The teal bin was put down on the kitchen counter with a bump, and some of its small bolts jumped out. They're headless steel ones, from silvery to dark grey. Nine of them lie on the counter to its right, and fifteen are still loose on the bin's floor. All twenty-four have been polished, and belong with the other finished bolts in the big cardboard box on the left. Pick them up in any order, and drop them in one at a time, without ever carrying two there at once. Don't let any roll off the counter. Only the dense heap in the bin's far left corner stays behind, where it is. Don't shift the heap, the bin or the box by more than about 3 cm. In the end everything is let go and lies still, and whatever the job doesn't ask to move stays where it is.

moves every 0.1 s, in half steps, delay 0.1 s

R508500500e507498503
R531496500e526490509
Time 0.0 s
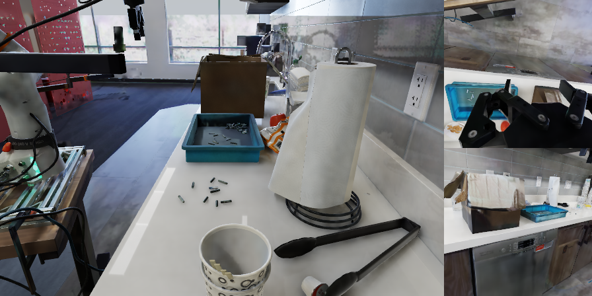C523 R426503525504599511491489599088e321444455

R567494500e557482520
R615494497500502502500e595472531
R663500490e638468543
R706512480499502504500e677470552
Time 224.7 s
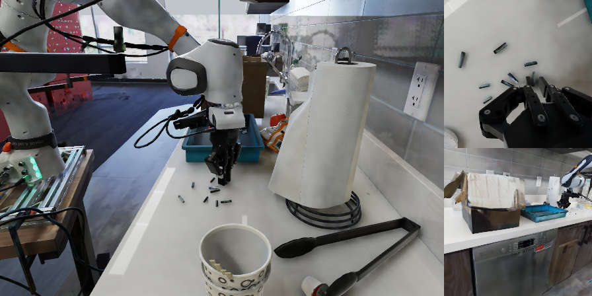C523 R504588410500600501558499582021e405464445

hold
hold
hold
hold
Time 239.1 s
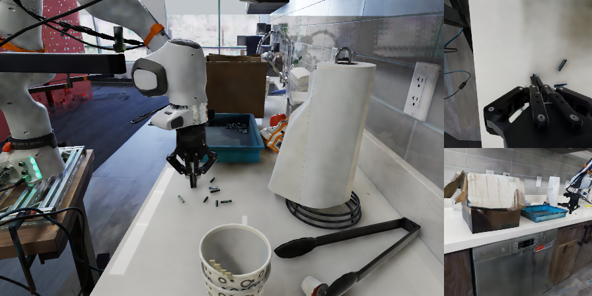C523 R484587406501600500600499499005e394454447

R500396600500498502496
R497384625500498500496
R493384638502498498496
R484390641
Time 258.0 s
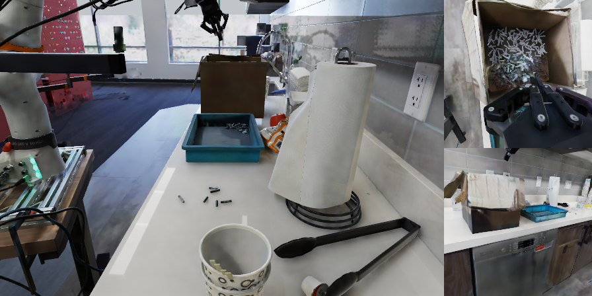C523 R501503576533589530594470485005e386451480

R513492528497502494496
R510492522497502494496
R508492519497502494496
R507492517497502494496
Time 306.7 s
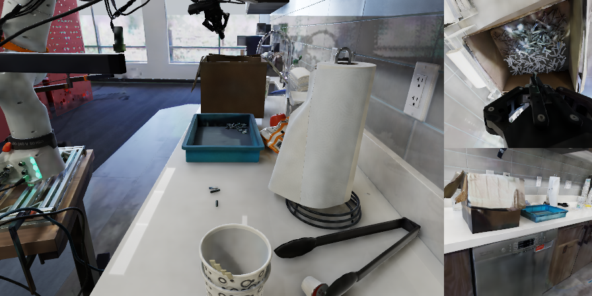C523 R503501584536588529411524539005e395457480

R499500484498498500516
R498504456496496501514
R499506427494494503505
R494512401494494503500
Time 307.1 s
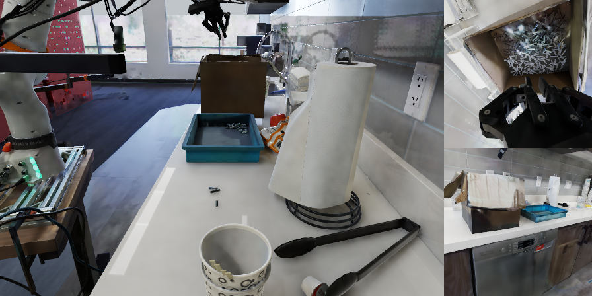C523 R504501582536589529411524539021e394456479

R485520387493494503500
R477522386494494503500
R471528391494492501500
R470532396494492501500
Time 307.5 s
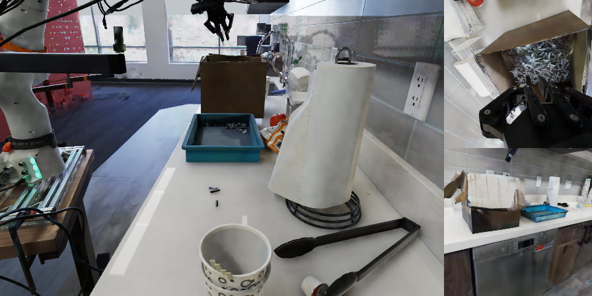C523 R506503568533590527410523536021e392453474

R473536399496492501500
R473538399496492499500
R475540399496492499500
R477538399496494499500
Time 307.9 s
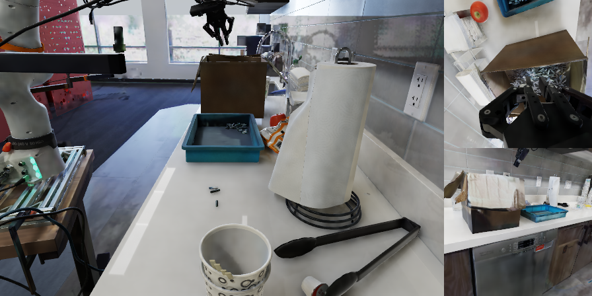C523 R505508555530592525408521533021e386449470

R477538399496494499500
R479536398496494499500
R479536400496494499500
R481536398493494497500
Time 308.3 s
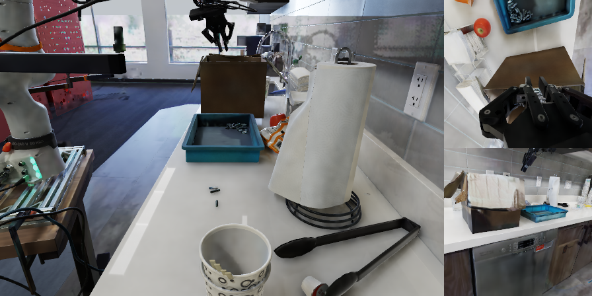C523 R504513541527593524407520530021e382447467

R482536395493494497500
R483536399495494497500
R483534399496494499500
R483536397496494499500
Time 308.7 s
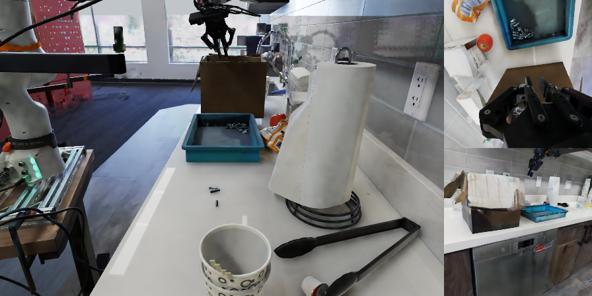C523 R504518527525595521405519527021e378445465

R484534401496494499500
R481534400494492499500
R481534400494492499500
R480534402494492499500
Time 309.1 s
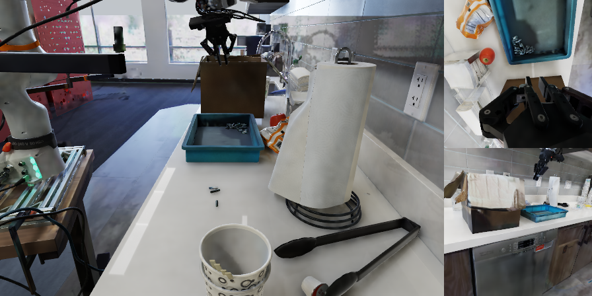C523 R504523514522596519404518524021e376444464

R480534402494492501500
R478534402496492501500
R478534404496492501500
R476534405496492503500
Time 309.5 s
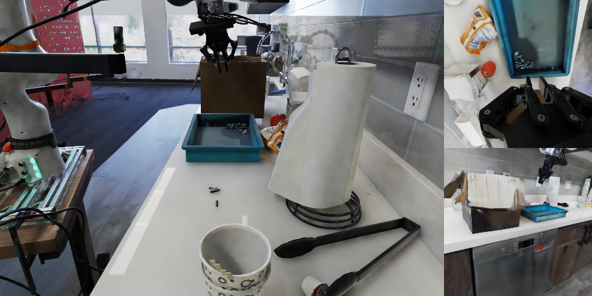C523 R504528500520597517403517520021e376444462

R476534403494492503500
R476532407494494503500
R476532407494492503500
R476534405495492505500
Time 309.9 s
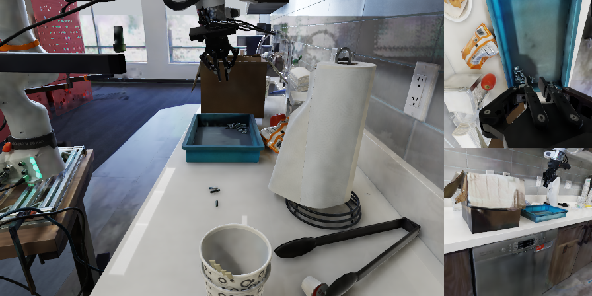C523 R504533486518597514403516517021e376444460

R476534407495492505500
R480536406495492505500
R482538406495490505500
R485540409495490505500
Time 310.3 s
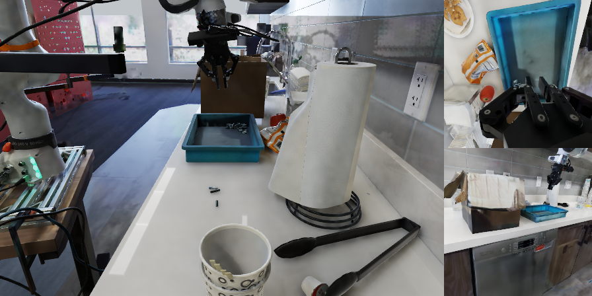C523 R502537472515598512402514514021e376444458

R487542407495490505500
R489544407495490505500
R489542408495490505500
R489542408495490505500
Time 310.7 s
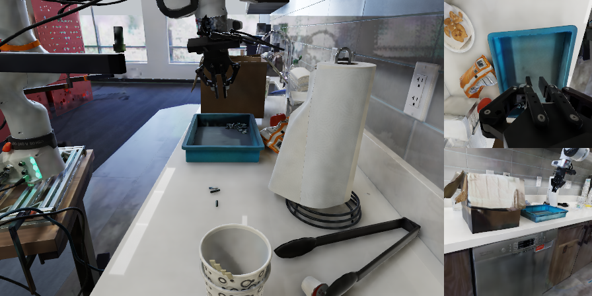C523 R502542459512599510401511510021e378445455

R491540408495490505500
R491536410497490505500
R495536409497490505500
R497536409497490505500
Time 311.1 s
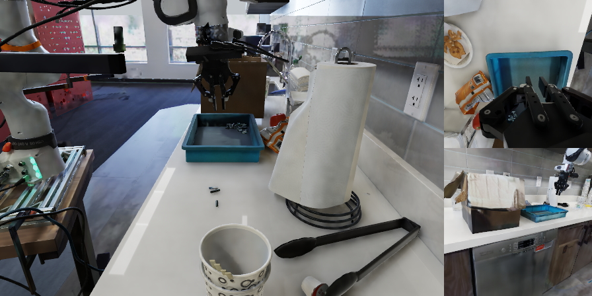C523 R500547445509599507401509507021e380446451

R499534411497490505500
R501536410499492504500
R501536410499492504500
R502534412499492504500
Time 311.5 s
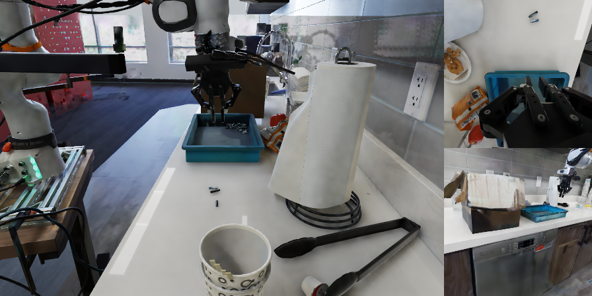C523 R500552432507600504400507504021e383448447

R501536410499490504500
R501538410499490504500
R502538414501492504500
R502542414501492504500
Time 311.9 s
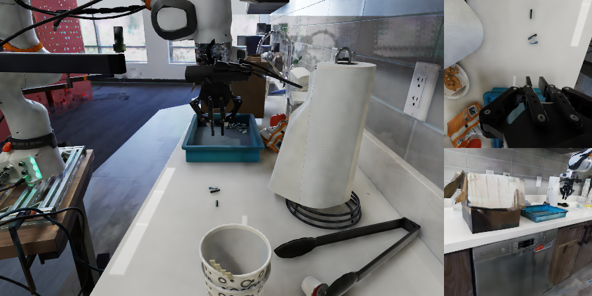C523 R499557418504600502400504502021e387451443

R502544414501492504500
R503544416501492504500
R503552420501492504500
R504554426500492502500
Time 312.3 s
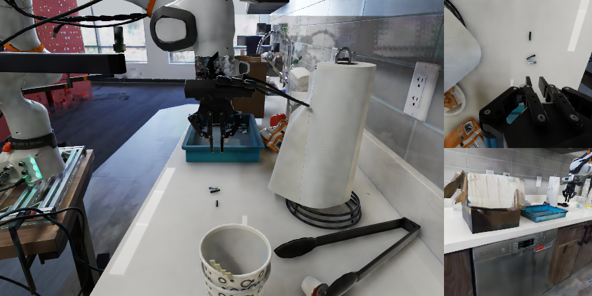C523 R499563405502600500400502500021e391454437

R504554434502494502500
R505544448502494500500
R507542462502494498500
R509536474502494498500
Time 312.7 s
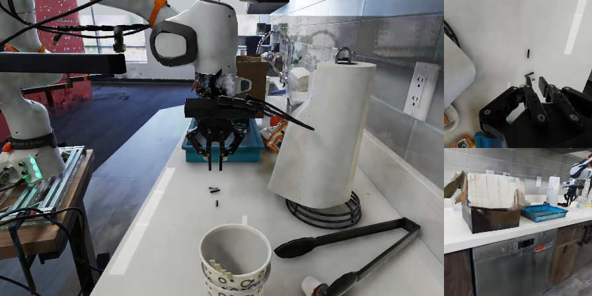C523 R498571396499600500400499498021e394459433

R511534482501494496500
R511530484501496496500
R512528486501496496500
R510524486501496494500
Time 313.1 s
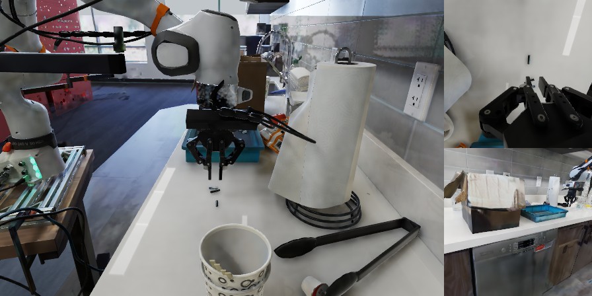C523 R498575394498600500400498497021e396461431

R512524486501496494500
R510524486501496494500
R510520486501496494500
R510516488501496494500
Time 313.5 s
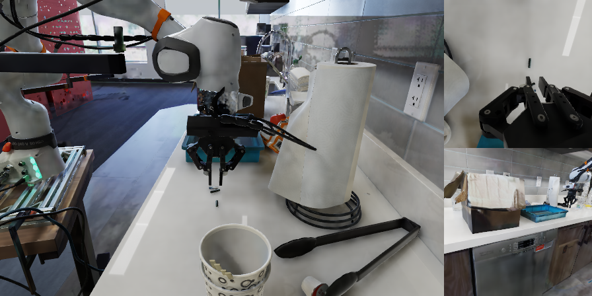C523 R498578392497600500400497497021e397462430

R509510492501496494500
R509506494501496494500
R509504494501496494500
R509504494501496494500
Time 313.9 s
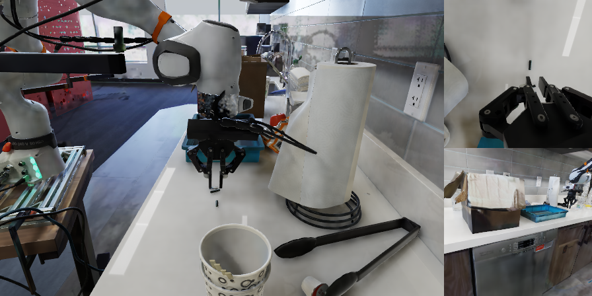C523 R498579392498600499400498497021e398463429

R506504497501496496500
R502504498
hold
R499502504
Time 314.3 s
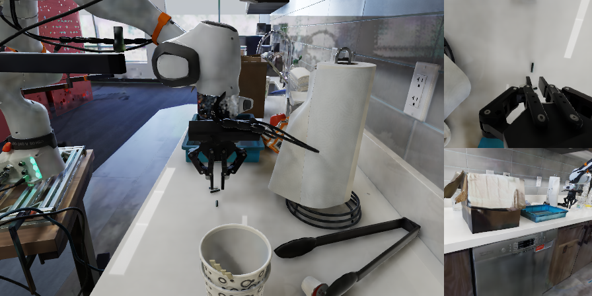C523 R499580391499600499400499495021e398463429

R499500506
R499500506
R499500506
R497500505
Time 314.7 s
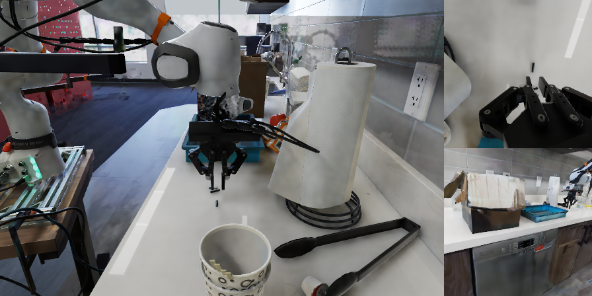C523 R500580391500600500400500495021e398463428

hold
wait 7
R498516488500504500500
R498534476500508500500
R498544476500508500500
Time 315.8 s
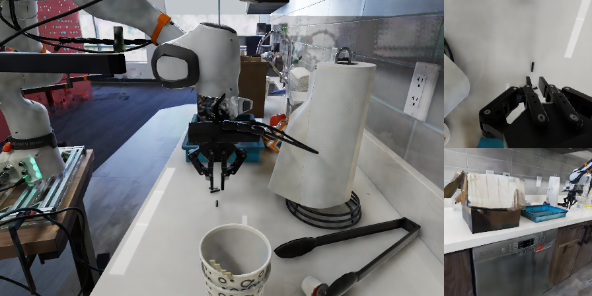C523 R499580391500600500400500495021e398464428

R500548478500506500500
R503542485
R504534491
R505524493
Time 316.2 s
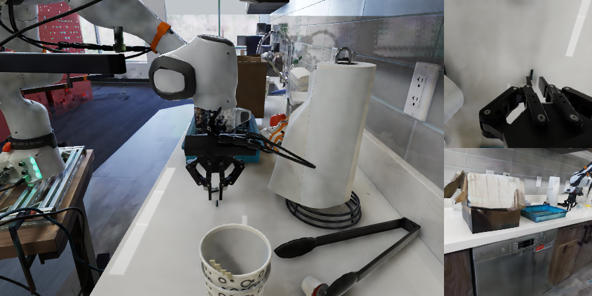C523 R498586389500600501400500497021e399466426

R505516493
R505510493
R505508493
R505506493
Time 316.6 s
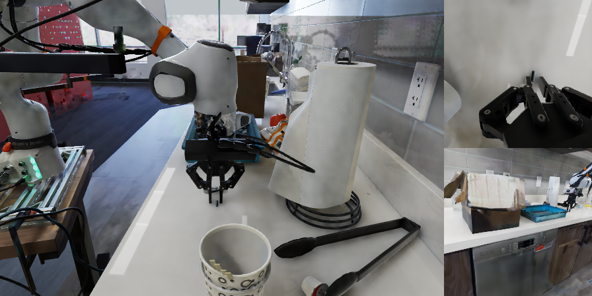C523 R498588389500600501400500497021e399467426

R505506493
R505504493498502500479
R505502495498500500479
R505502495498500500483
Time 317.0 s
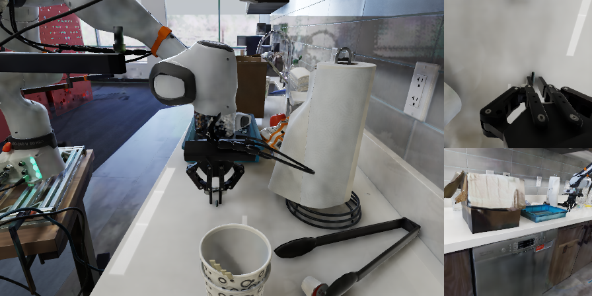C523 R498588388500600501400500498012e400467426

R504502497498500500493
R504484501
R503464506
R503438536
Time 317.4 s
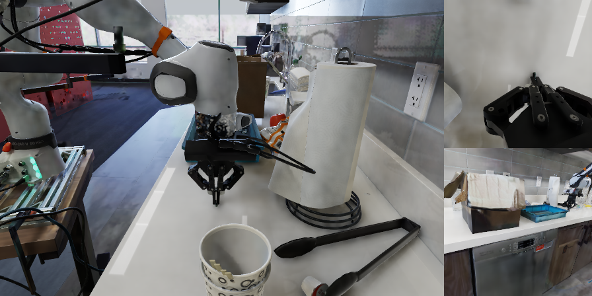C523 R499588388500600500400500498005e400466426

R498414565
R491396605
R482384634504500501496
R470408609
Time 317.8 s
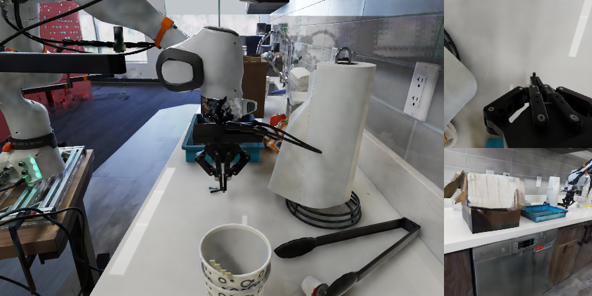C523 R504580395502600499400502498005e399464430

R460414613507500503496
R455418616507500503496
R456414634508502500496
R459406648508502499496
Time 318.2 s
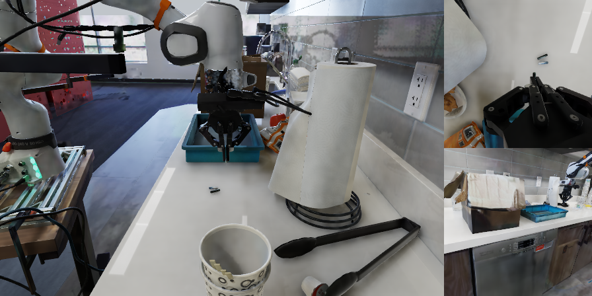C523 R505568411504600500400504498005e394457437

R456424612506500501496
R456424610506500501496
R456422612508502500496
R459416630510502498496
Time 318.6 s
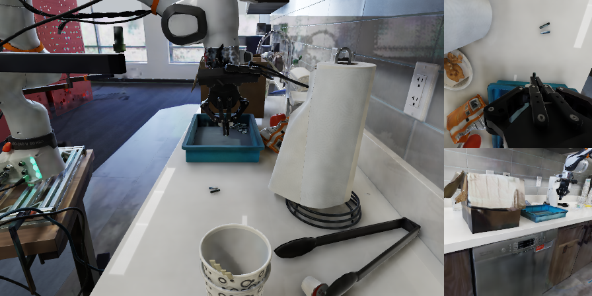C523 R505558429507600503400507498005e389452444

R460408644509500496496
R459404648507500497496
R456404647507500497496
R456406645507500497496
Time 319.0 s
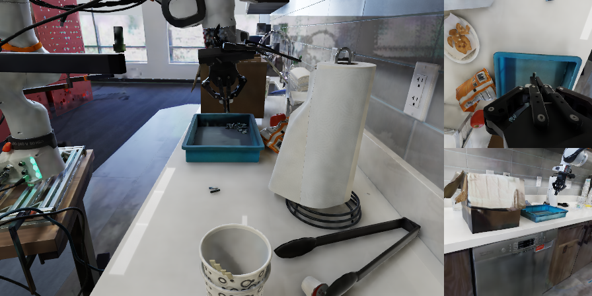C523 R506546449511599507401511498005e383448450

R457408640507500497496
R459412638507500495496
R461412638509502494496
R463412637509502494496
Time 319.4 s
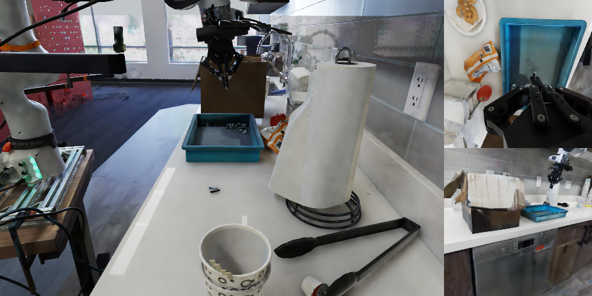C523 R505533470516598511401516498005e377445457

R465412637509500496496
R469412636509500496496
R473410637509500496496
R475410637509500496496
